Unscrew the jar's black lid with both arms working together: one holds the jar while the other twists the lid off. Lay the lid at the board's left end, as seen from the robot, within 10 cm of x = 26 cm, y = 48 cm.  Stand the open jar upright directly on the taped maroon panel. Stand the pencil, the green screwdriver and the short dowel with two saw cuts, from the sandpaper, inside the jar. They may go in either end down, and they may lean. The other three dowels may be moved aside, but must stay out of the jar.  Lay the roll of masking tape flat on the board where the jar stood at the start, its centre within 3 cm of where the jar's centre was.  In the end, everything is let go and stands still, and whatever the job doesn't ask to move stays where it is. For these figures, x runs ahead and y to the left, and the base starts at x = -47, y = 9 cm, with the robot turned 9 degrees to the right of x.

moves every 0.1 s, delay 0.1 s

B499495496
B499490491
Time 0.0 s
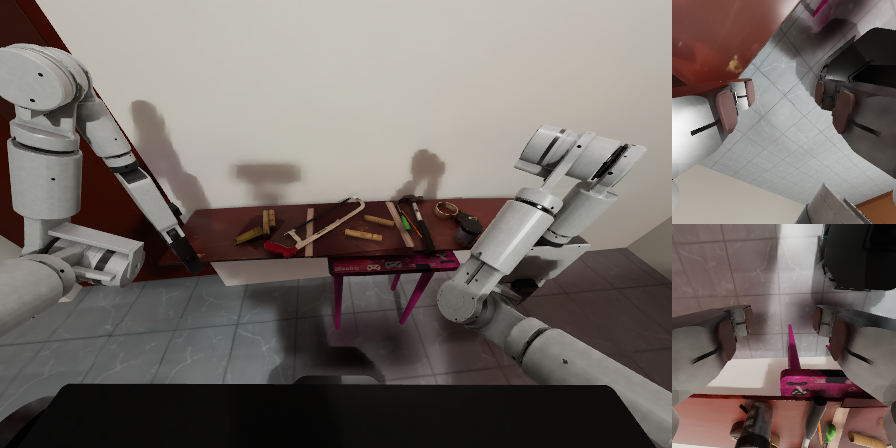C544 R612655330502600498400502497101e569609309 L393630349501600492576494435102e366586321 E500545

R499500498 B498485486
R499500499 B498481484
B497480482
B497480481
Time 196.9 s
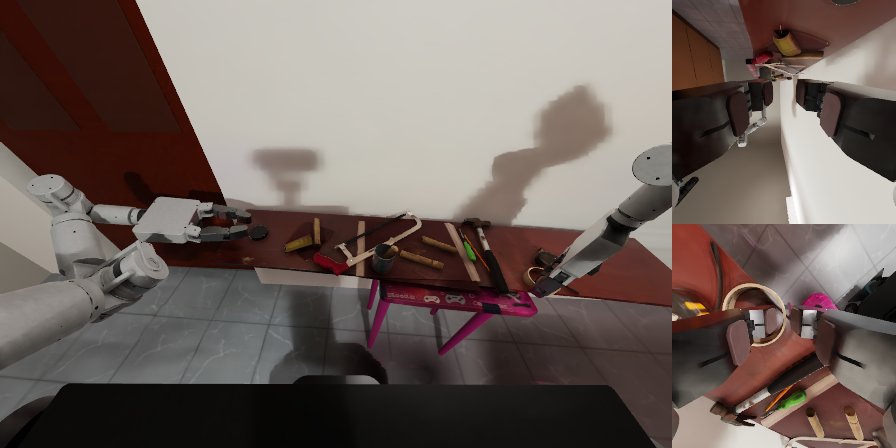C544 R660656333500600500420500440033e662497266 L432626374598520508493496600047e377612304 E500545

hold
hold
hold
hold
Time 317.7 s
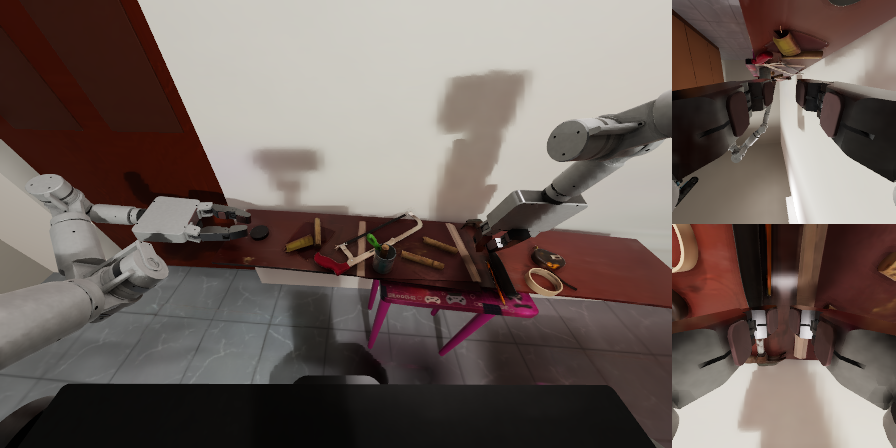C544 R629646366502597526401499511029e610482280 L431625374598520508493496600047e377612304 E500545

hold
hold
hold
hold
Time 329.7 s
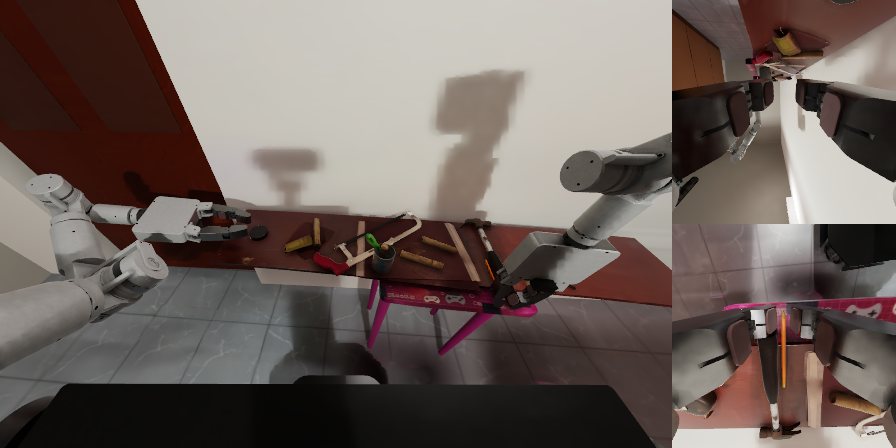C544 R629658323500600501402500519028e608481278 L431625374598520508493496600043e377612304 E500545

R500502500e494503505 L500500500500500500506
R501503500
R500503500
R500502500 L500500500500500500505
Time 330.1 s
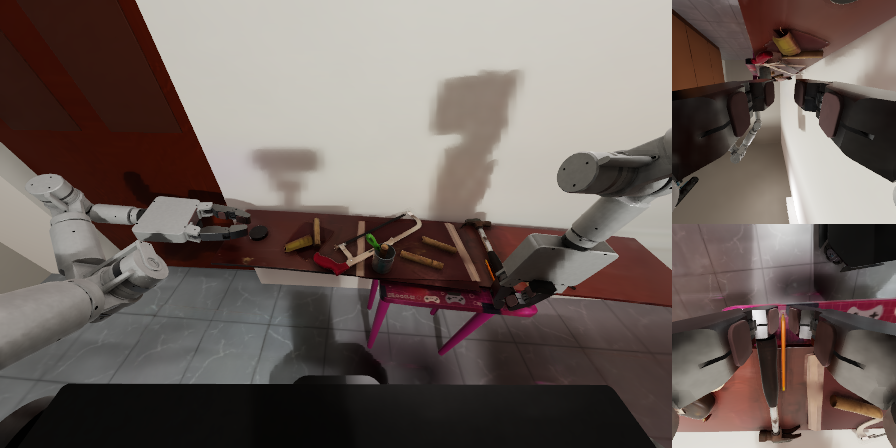C544 R629659322500600500402500519028e607482279 L431625374598520508493496600044e377612304 E500545

R500502500
R500503500
R500503500 L500500500500500500505
hold
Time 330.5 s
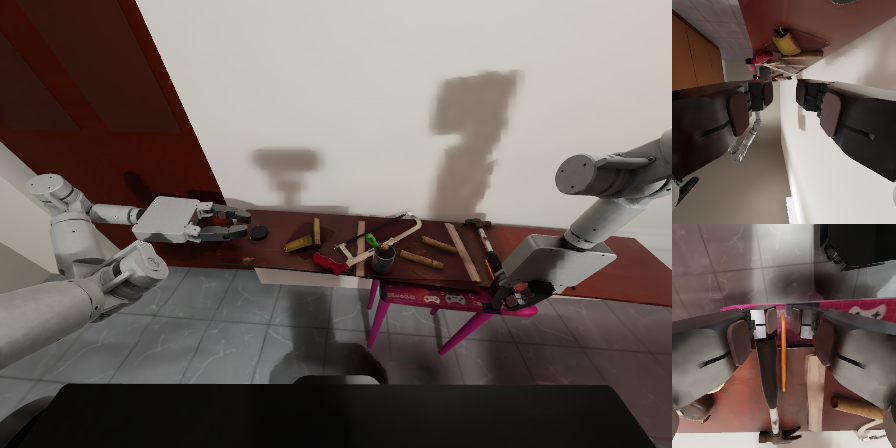C544 R629660322500600501402500519028e607482280 L431625374598520508493496600047e377612304 E500545

hold
hold
hold
hold
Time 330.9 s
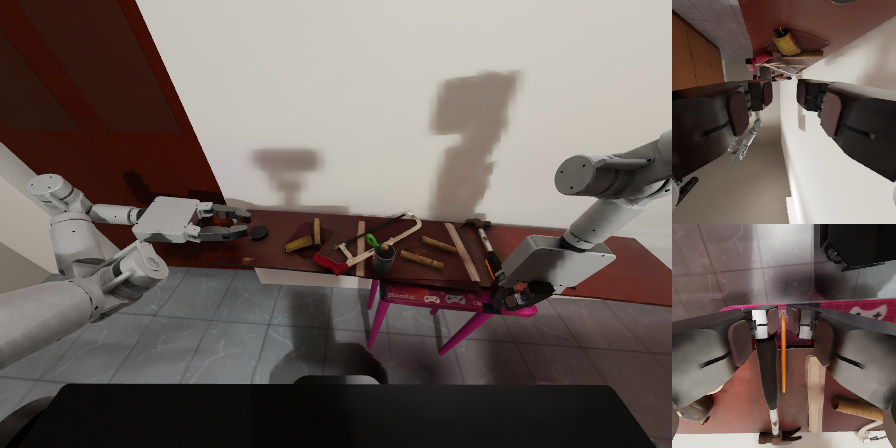C544 R629661322500600500402500519029e607482280 L431625374598520508493496600045e377612304 E500545

hold
hold
hold
hold
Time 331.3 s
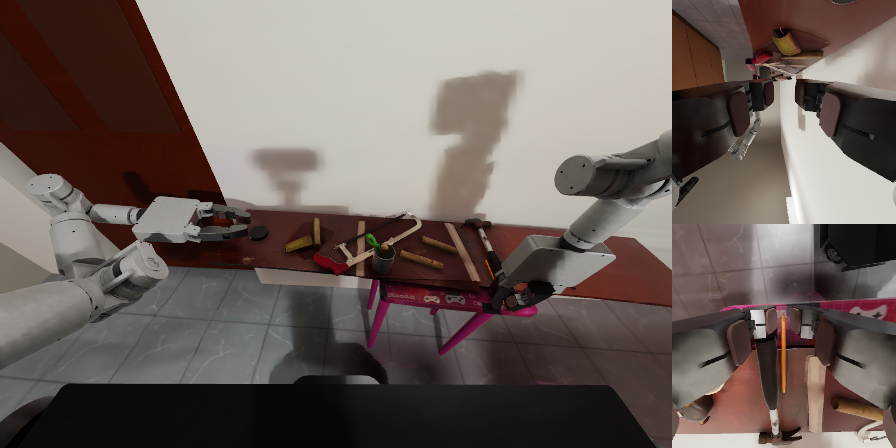C544 R629661322500600500402500519028e607482280 L431625374598520508493496600044e377612304 E500545

hold
hold
hold
hold
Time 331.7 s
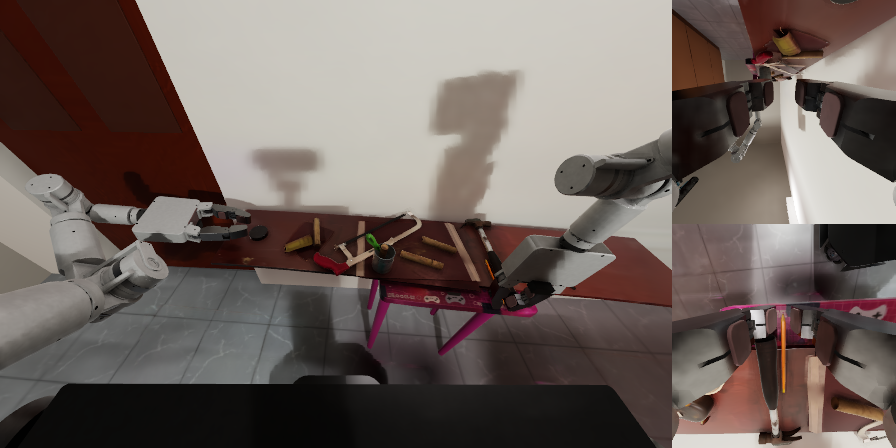C544 R629661322500600500402500519031e607482280 L431625374598520508493496600044e377612304 E500545

hold
hold
L500500500500500500505
hold
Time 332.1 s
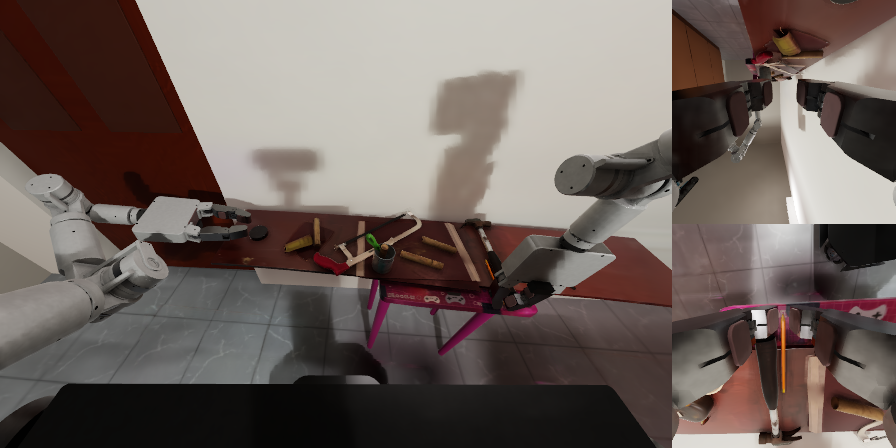C544 R629661322500600500402500520028e607482280 L431625374598520508493496600046e377612304 E500545

hold
L500500500500500500505
hold
hold
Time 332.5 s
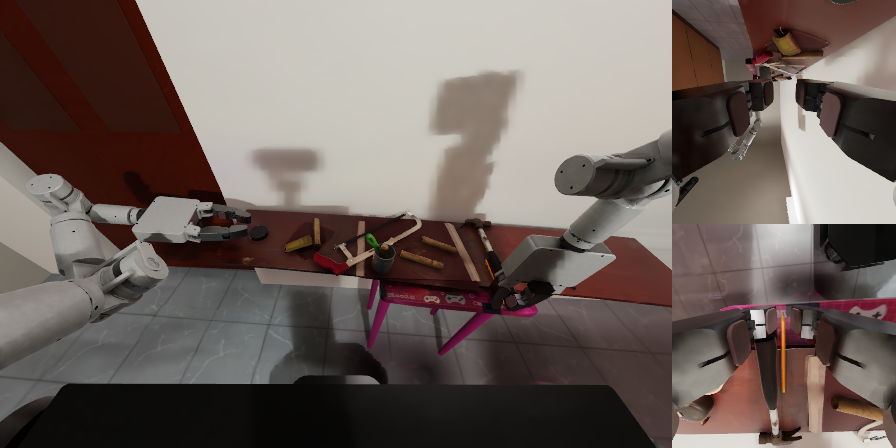C544 R629661322500600500402500520029e607482280 L431625374598520508493496600043e377612304 E500545

L500500500500500500506
hold
hold
L500500500500500500505
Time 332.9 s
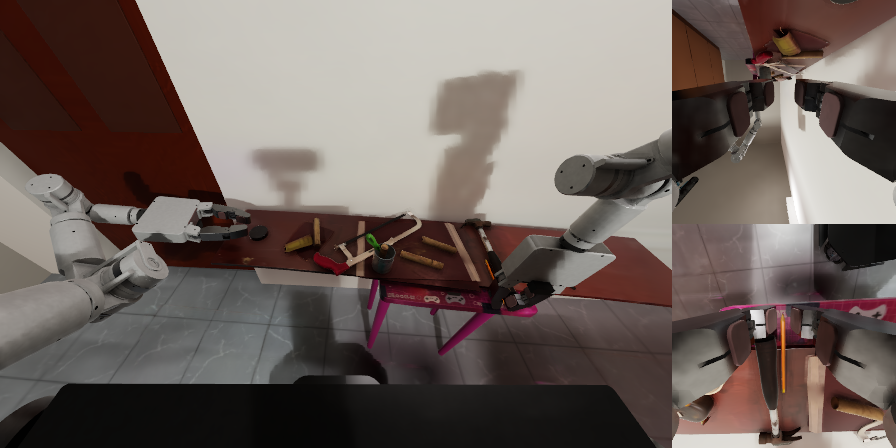C544 R629661322500600500402500520029e607482280 L431625374598520508493496600045e377612304 E500545

hold
hold
L500500500500500500506
hold
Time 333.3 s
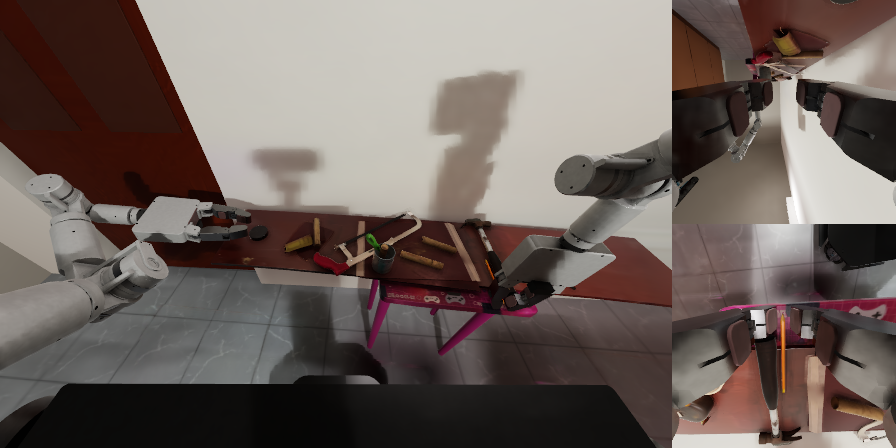C544 R629661322500600500402499520030e607482280 L431625374598520508493496600047e377612304 E500545

hold
L500500500500500500506
hold
hold
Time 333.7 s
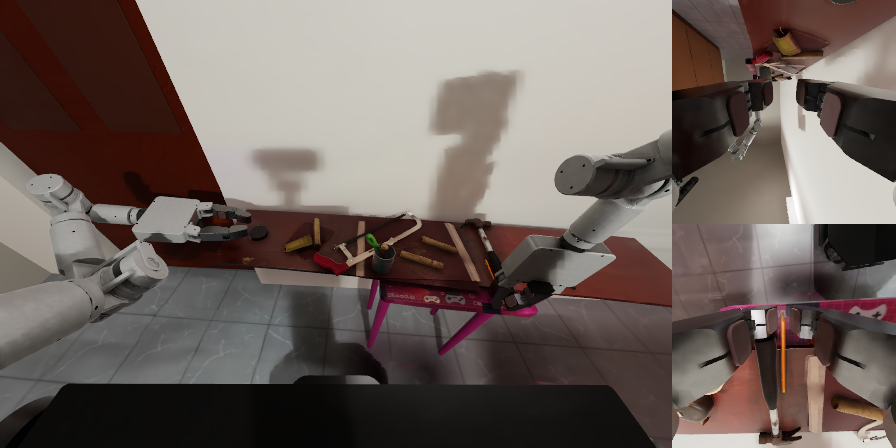C544 R629661322500600500402499520029e607482280 L431625374598520508493496600044e377612304 E500545

L500500500500500500505
hold
hold
L500500500500500500505
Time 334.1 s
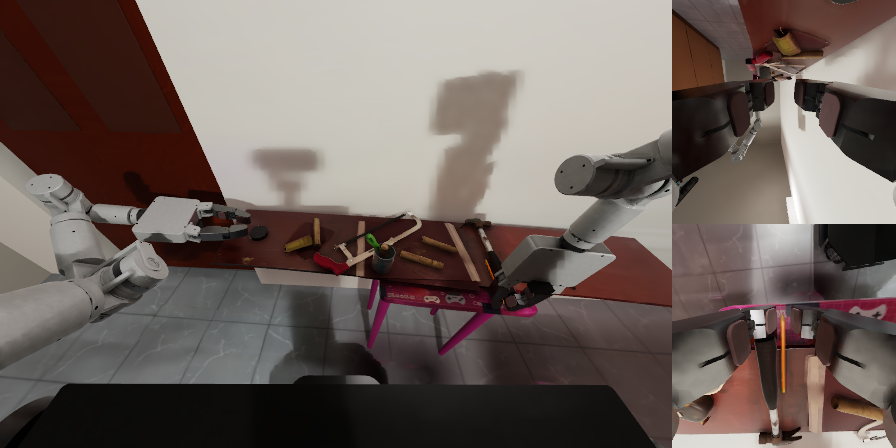C544 R629661322500600500402499520028e607482280 L431625374598520508493496600044e377612304 E500545

hold
hold
L500500500500500500505
hold
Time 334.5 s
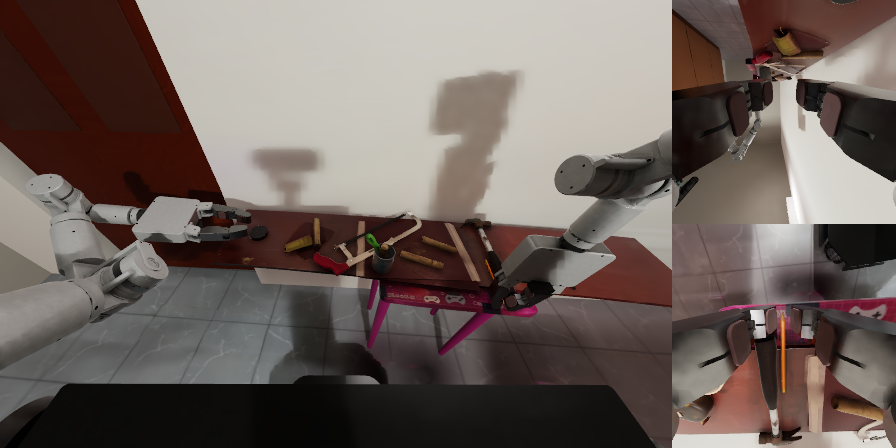C544 R629661322500600500402499520030e607482280 L431625374598520508493496600047e377612304 E500545

hold
L500500500500500500505
hold
hold
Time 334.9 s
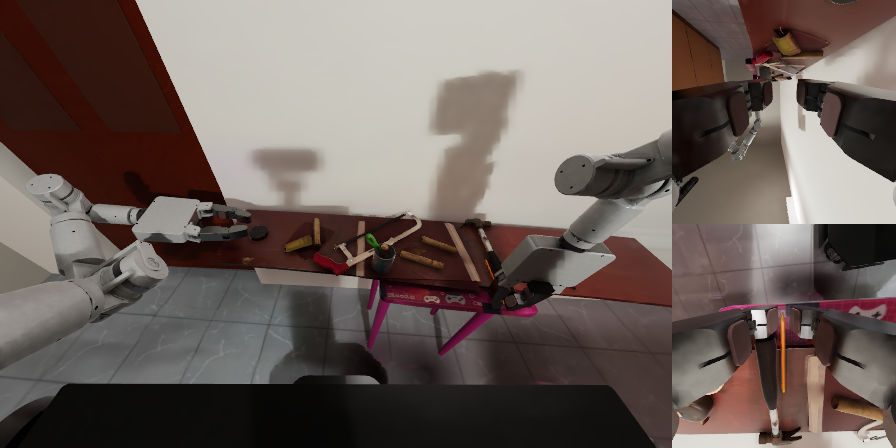C544 R629661322500600500402499520029e607482280 L431625374598520508493496600045e377612304 E500545

R500500500500500500492
R500500500500500500495
R500500500500500500505
hold
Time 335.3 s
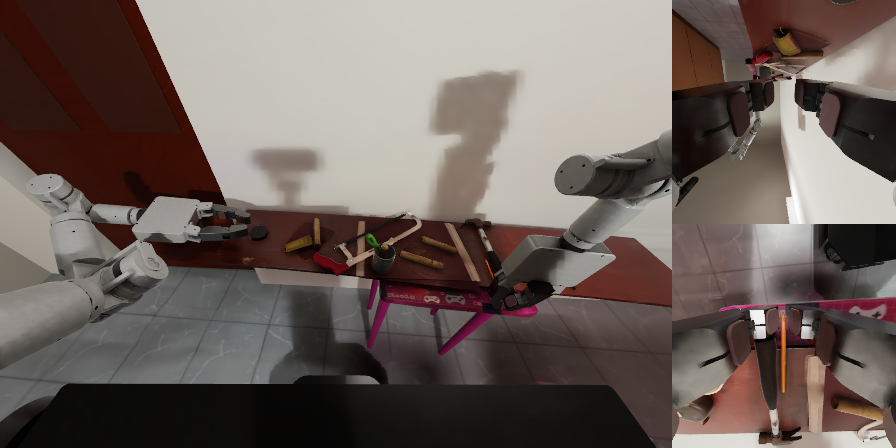C544 R629661322500600500402499520023e607482280 L431625374598520508493496600042e377612304 E500545

hold
hold
hold
hold
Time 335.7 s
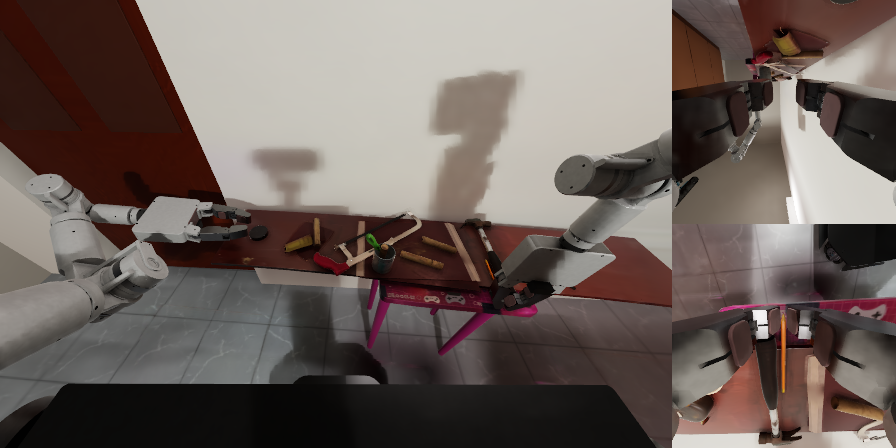C544 R629661322500600500402499520022e607482280 L431625374598520508493496600047e377612304 E500545

hold
hold
hold
hold
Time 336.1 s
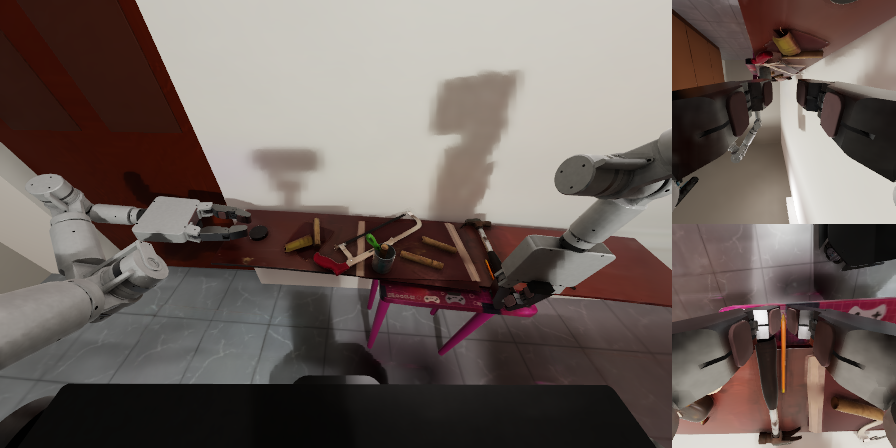C544 R629661322500600500402499520022e607482280 L431625374598520508493496600046e377612304 E500545

hold
hold
hold
hold
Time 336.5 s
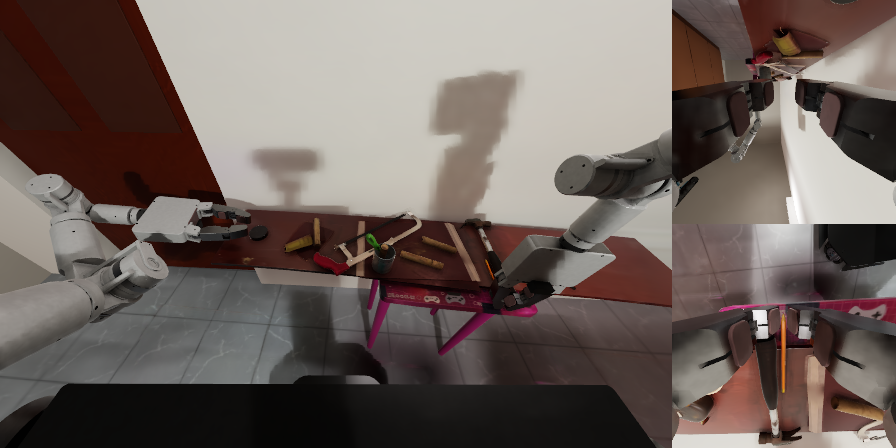C544 R629661322500600500402499520022e607482280 L431625374598520508493496600043e377612304 E500545

L500500500500500500505
hold
hold
L500500500500500500505
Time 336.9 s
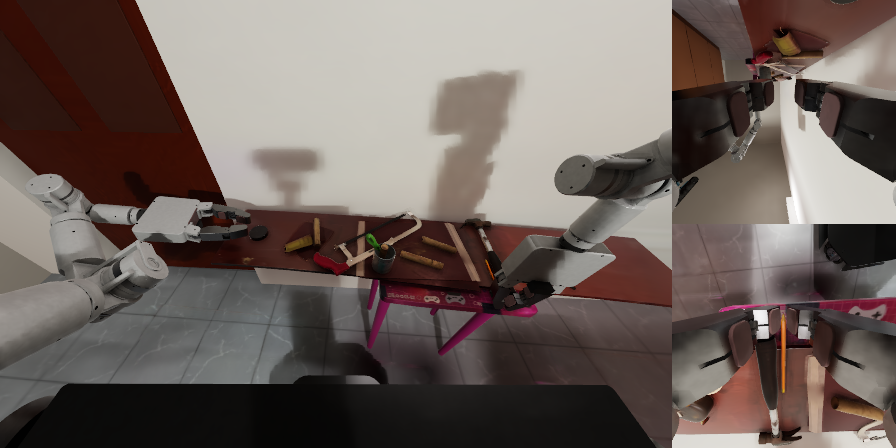C544 R629661322500600500402499520022e607482280 L431625374598520508493496600045e377612304 E500545

hold
hold
L500500500500500500506
hold
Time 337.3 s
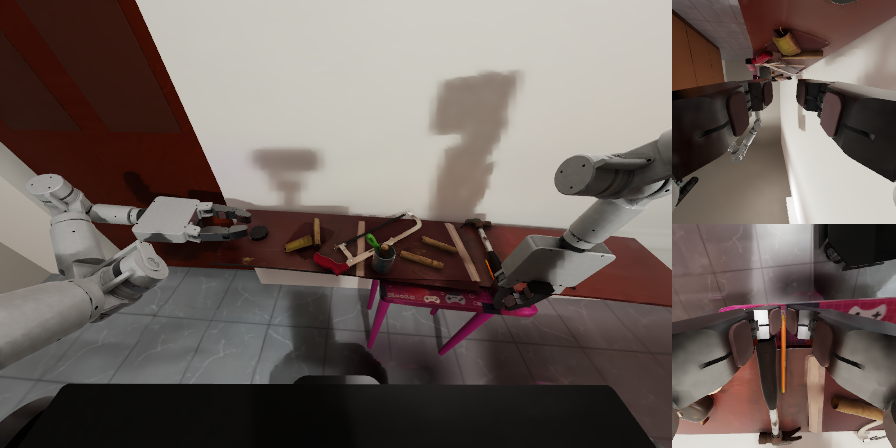C544 R629661322500600500402499520022e607482280 L431625374598520508493496600047e377612304 E500545

hold
L500500500500500500506
hold
hold
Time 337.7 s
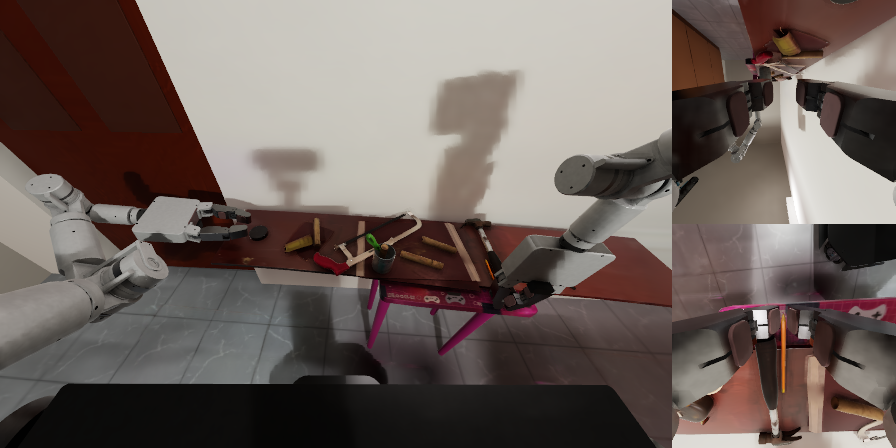C544 R629661322500600500402499520023e607482280 L431625374598520508493496600044e377612304 E500545

L500500500500500500506
hold
hold
L500500500500500500505
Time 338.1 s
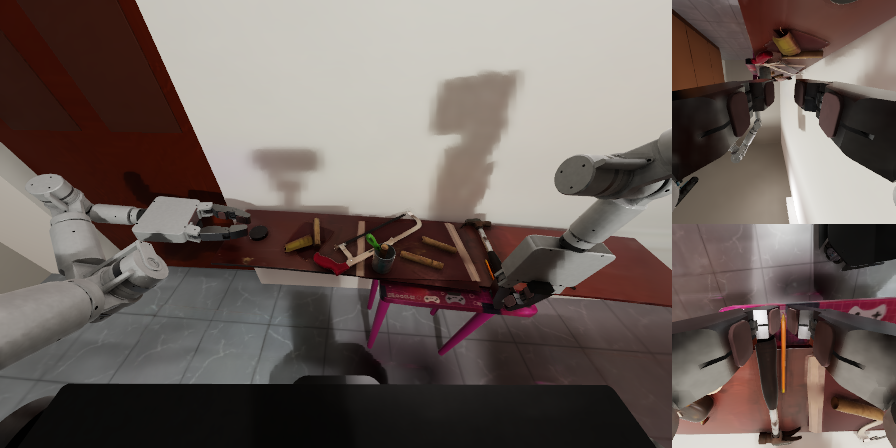C544 R629661322500600500402499520022e607482280 L431625374598520508493496600044e377612304 E500545

hold
hold
hold
hold
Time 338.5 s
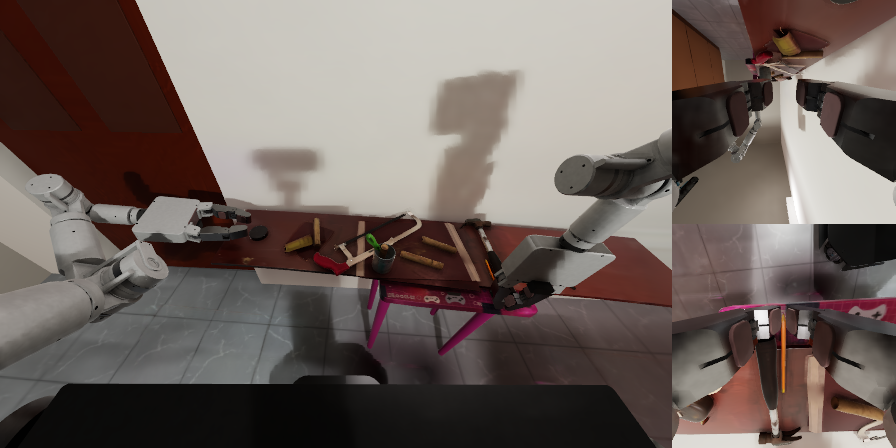C544 R629661322500600500402499520021e607482280 L431625374598520508493496600047e377612304 E500545

hold
hold
hold
hold
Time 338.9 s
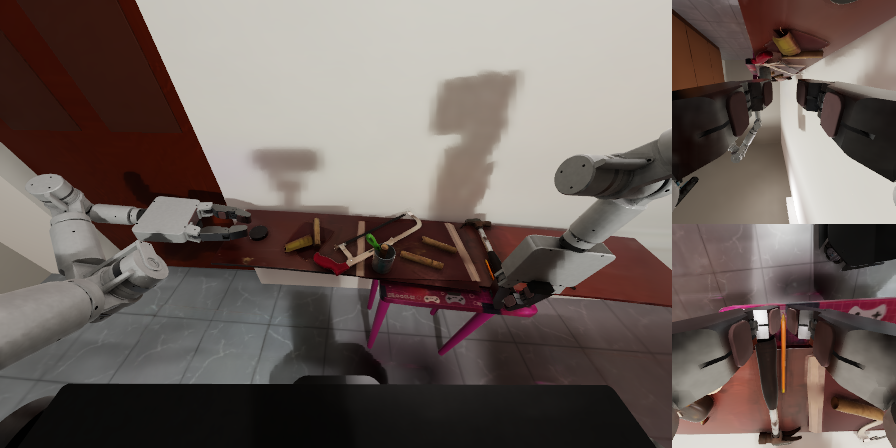C544 R629661322500600500402499520023e607482280 L431625374598520508493496600045e377612304 E500545

hold
hold
hold
R500501500
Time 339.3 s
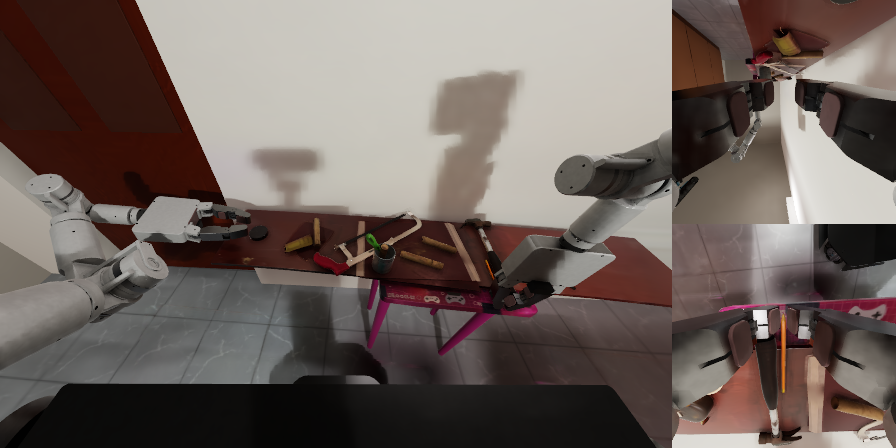C544 R629661322500600500402499520022e607482281 L431625374598520508493496600044e377612304 E500545

R500501500500500500492
R500500500500500500495
hold
L500500500500500500505
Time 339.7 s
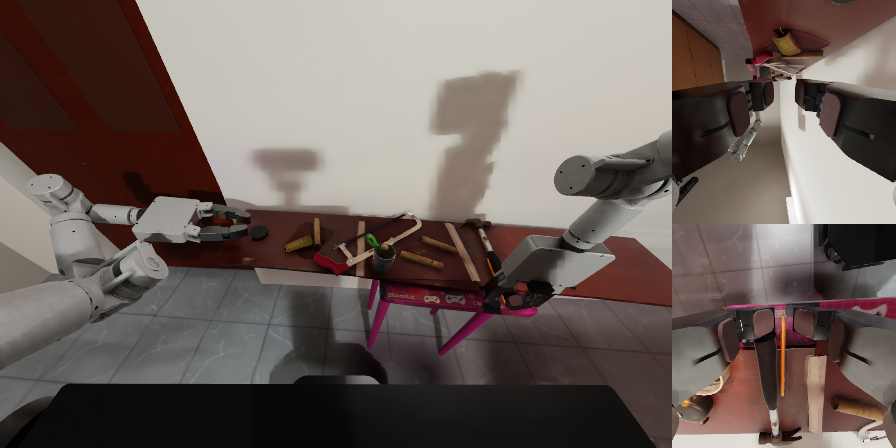C544 R629661323500600501402499520016e607482281 L431625374598520508493496600045e377612304 E500545

hold
hold
L500500500500500500505
hold
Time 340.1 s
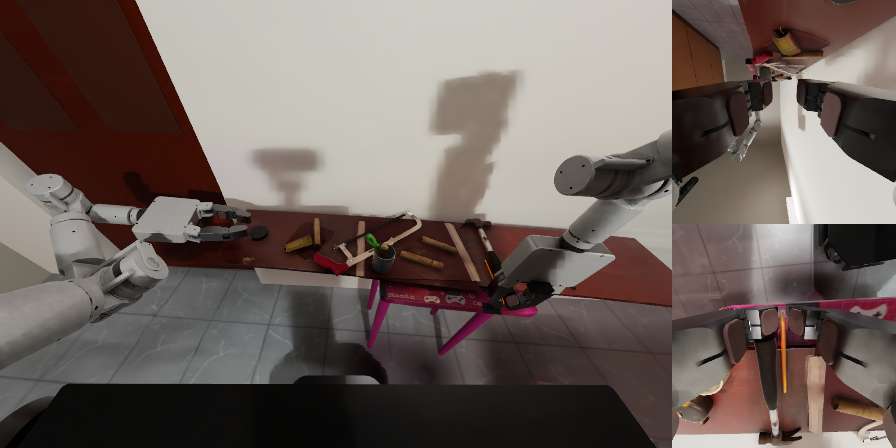C544 R629661323500600501402499520017e607482281 L431625374598520508493496600048e377612304 E500545

hold
L500500500500500500505
hold
hold
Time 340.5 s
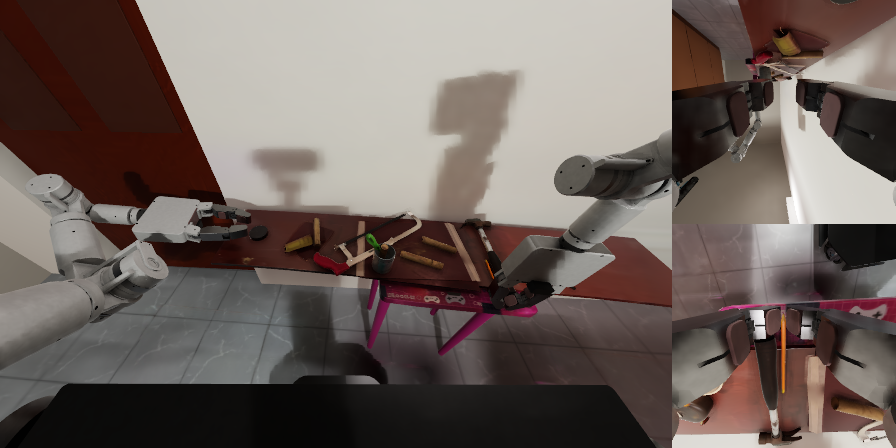C544 R629661323500600501402499520016e607482281 L431625374598520508493496600043e377612304 E500545

L500500500500500500506
hold
hold
L500500500500500500505
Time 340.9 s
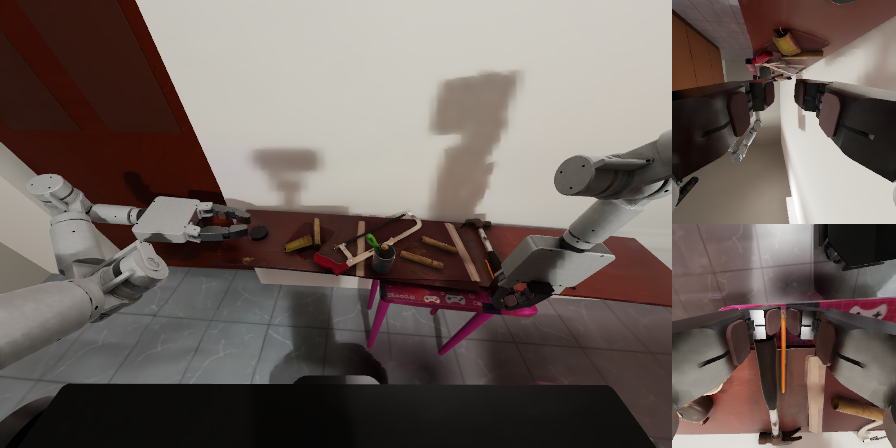C544 R629661323500600501402499520016e607482281 L431625374598520508493496600044e377612304 E500545

hold
hold
hold
hold
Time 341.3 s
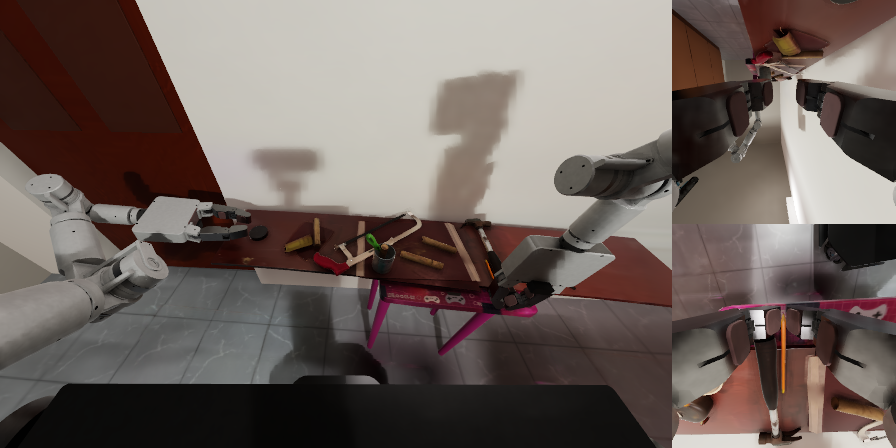C544 R629661323500600501402499520016e607482281 L431625374598520508493496600047e377612304 E500545

hold
hold
hold
hold
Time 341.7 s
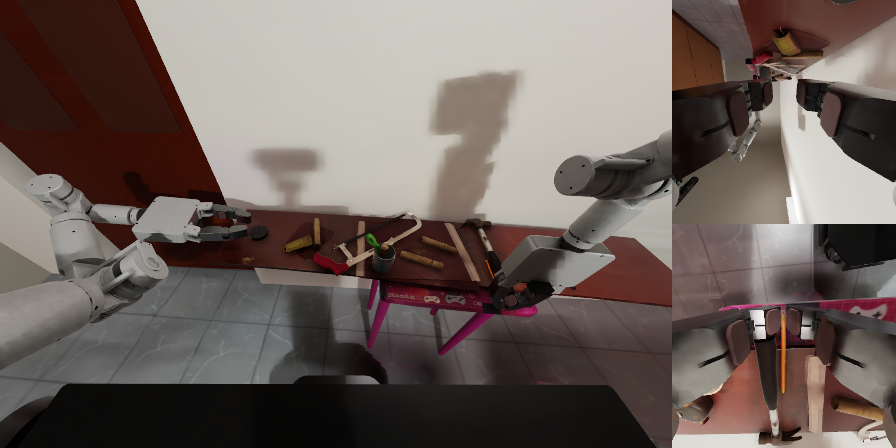C544 R629661323500600501402499520016e607482281 L431625374598520508493496600047e377612304 E500545

hold
hold
hold
hold
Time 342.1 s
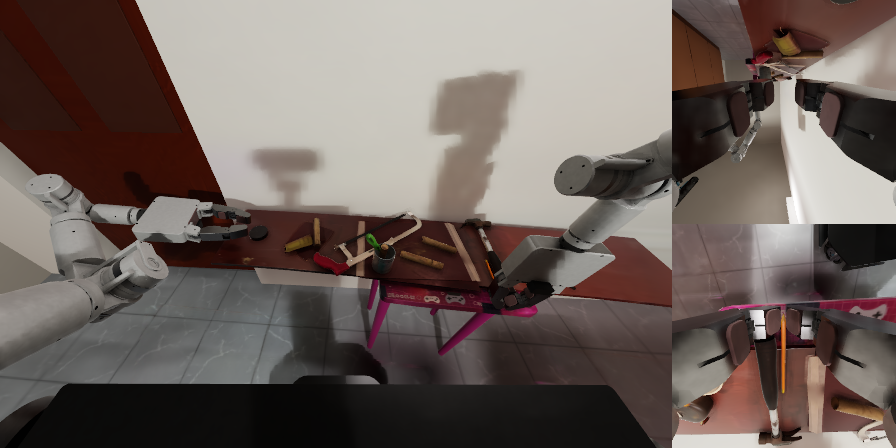C544 R629661323500600501402499520016e607482281 L431625374598520508493496600043e377612304 E500545

hold
hold
hold
hold
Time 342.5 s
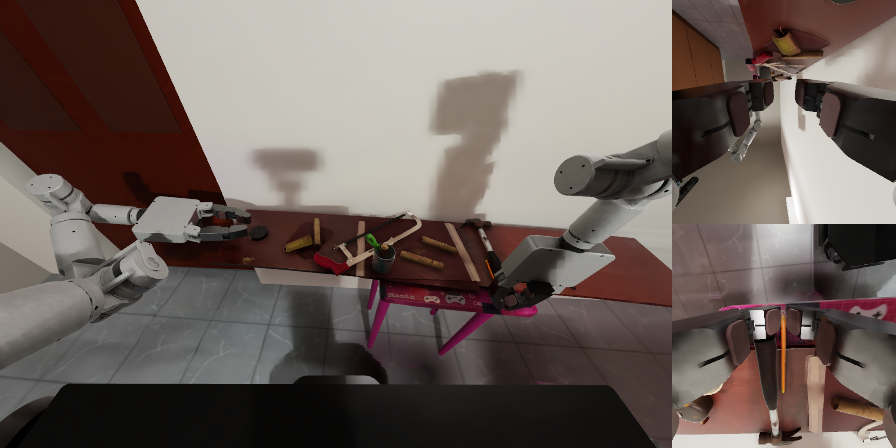C544 R629661322500600501402499520016e607482281 L431625374598520508493496600046e377612304 E500545

hold
hold
L500500500500500500505
hold
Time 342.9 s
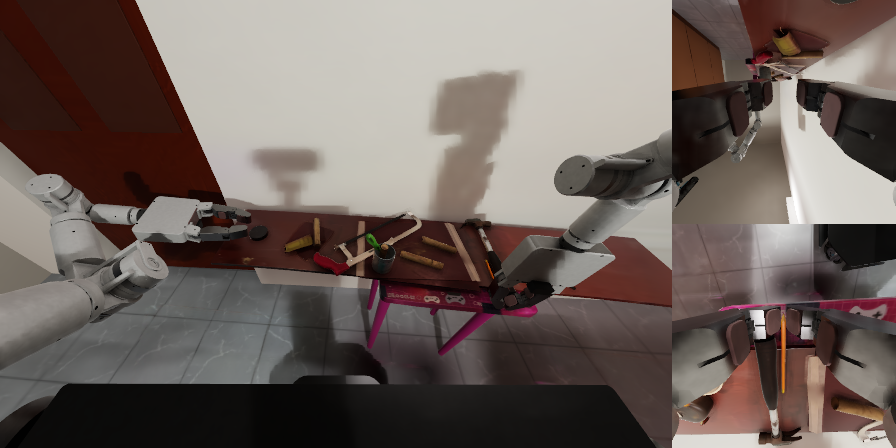C544 R629661323500600501402499520016e607482281 L431625374598520508493496600048e377612304 E500545

hold
L500500500500500500505
hold
hold
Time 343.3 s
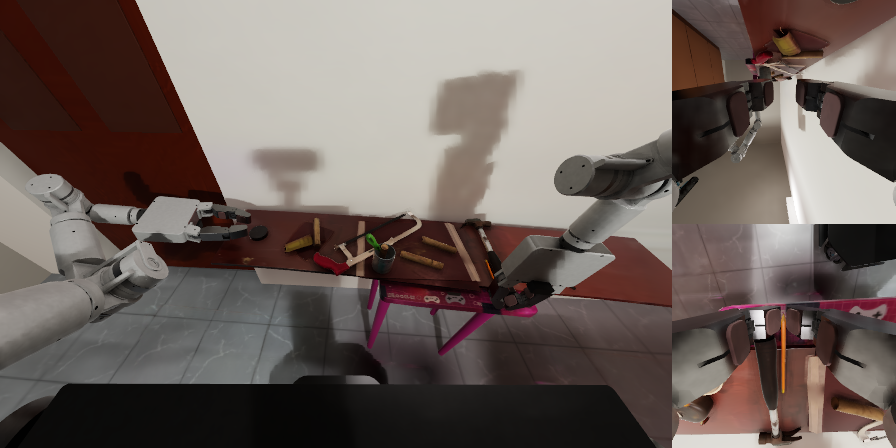C544 R629661323500600501402499520016e607482281 L431625374598520508493496600043e377612304 E500545

L500500500500500500506
hold
R500496500
R500492500 L500500500500500500506
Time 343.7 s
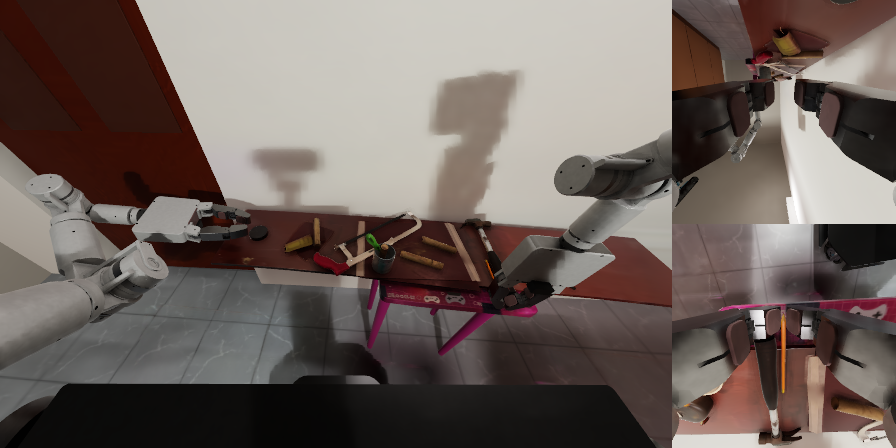C544 R629661322500600500402499520016e607482280 L431625374598520508493496600044e377612304 E500545

R500488501
R500486501
R500486501 L500500500500500500505
R501490501
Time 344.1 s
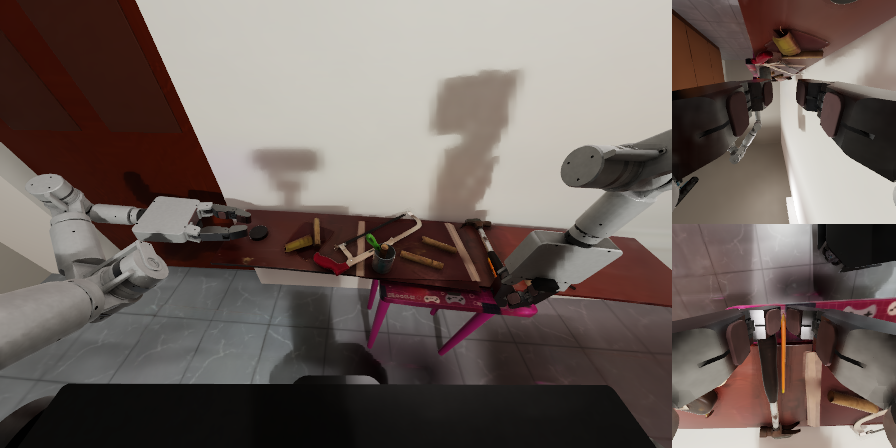C544 R629657322499600500402499520016e606480277 L431625374598520508493496600047e377612304 E500545

R500489501
R500487500
R500485501
R500489501
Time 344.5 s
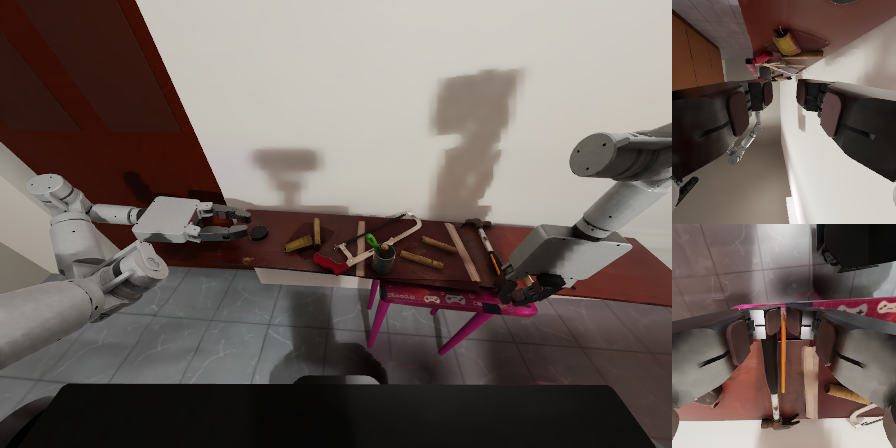C544 R629651322499600500402499520016e606478273 L431625374598520508493496600045e377612304 E500545

R500495501
hold
hold
hold
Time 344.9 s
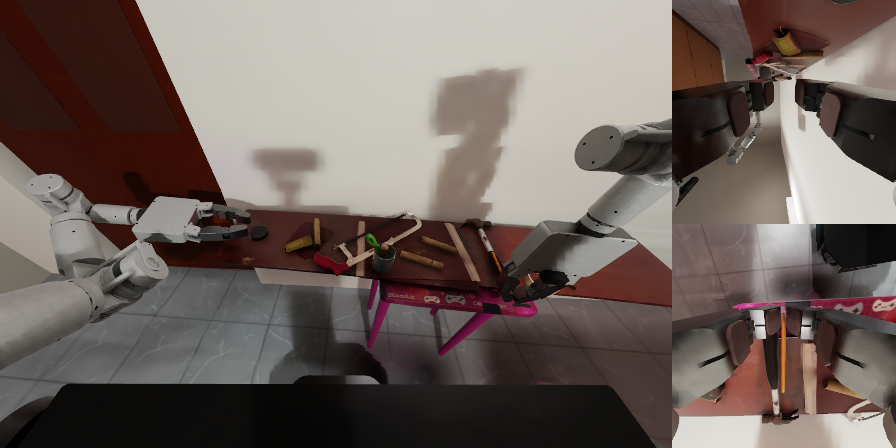C544 R629649322499600500402499520016e606477272 L431625374598520508493496600043e377612304 E500545

hold
hold
hold
L500500500500500500505
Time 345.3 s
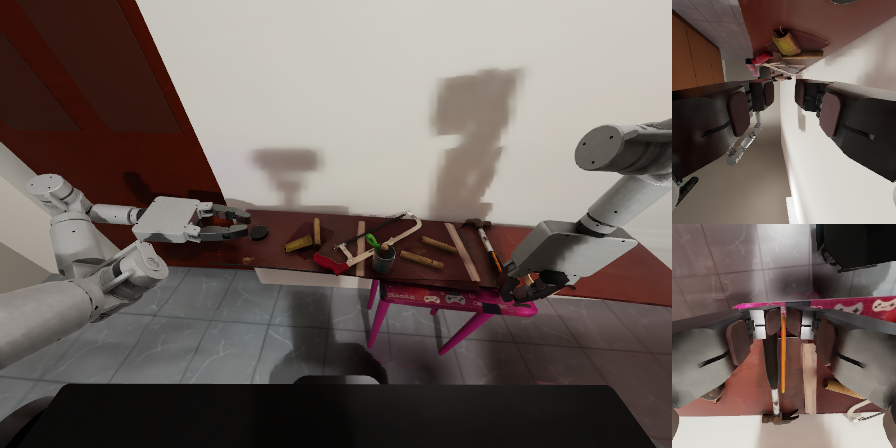C544 R629649322499600500402499520016e606477271 L431625374598520508493496600045e377612304 E500545

hold
hold
L500500500500500500506
hold
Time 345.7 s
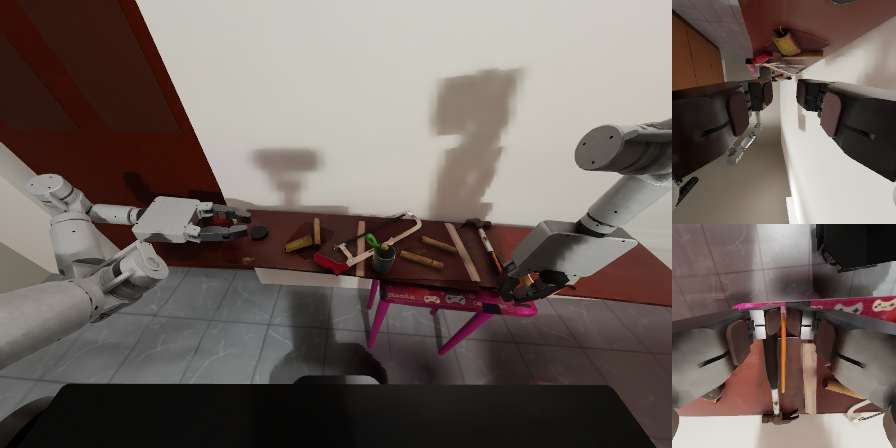C544 R629649322499600500402499520016e606477271 L431625374598520508493496600047e377612304 E500545

hold
L500500500500500500506
hold
hold
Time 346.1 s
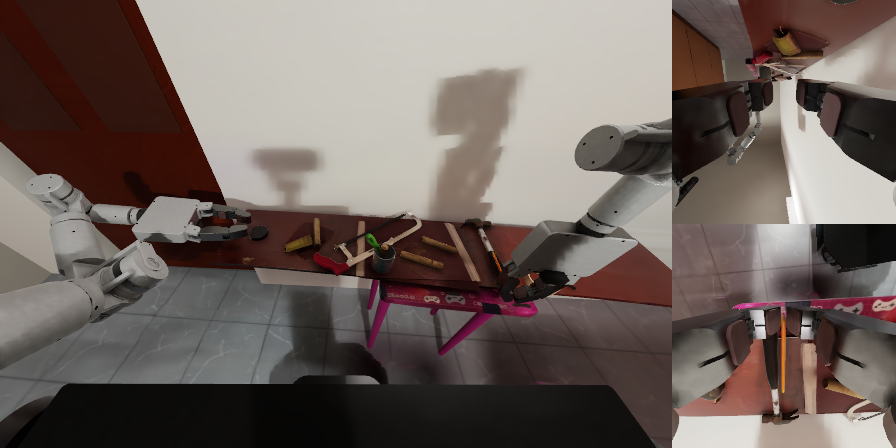C544 R629649322499600500402499520016e606477271 L431625374598520508493496600044e377612304 E500545

L500500500500500500505
hold
hold
L500500500500500500506
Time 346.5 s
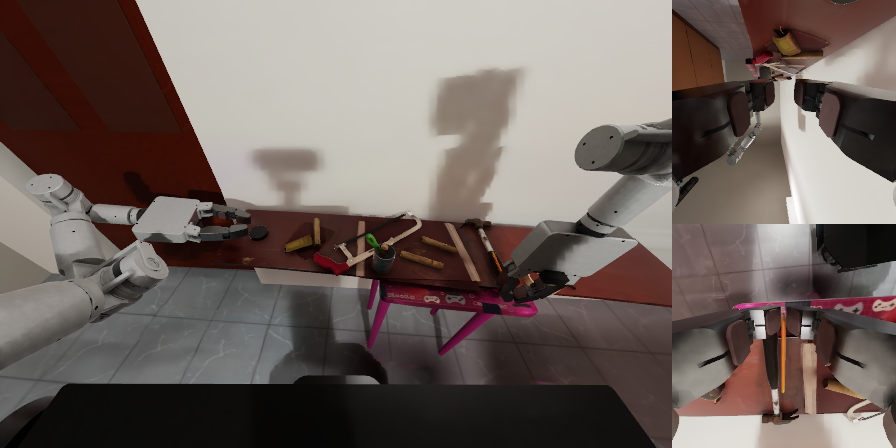C544 R629649322499600500402499520016e606477271 L431625374598520508493496600044e377612304 E500545

hold
hold
L500500500500500500505
hold
